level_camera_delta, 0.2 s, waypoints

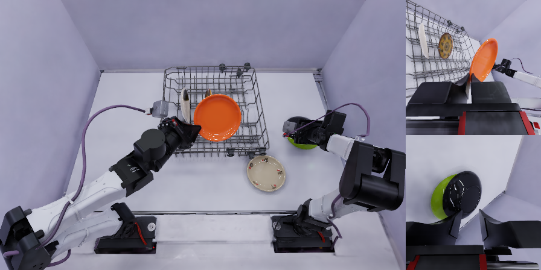R 447 797 493, -11 72 68, 9 -67 73, 46. L -17 599 377, 50 14 85, 68 -67 -29, 5. Camera 858, 1 86 50, 100 -1 0

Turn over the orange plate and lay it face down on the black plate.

R493521495492501504501 L500500500500500500495
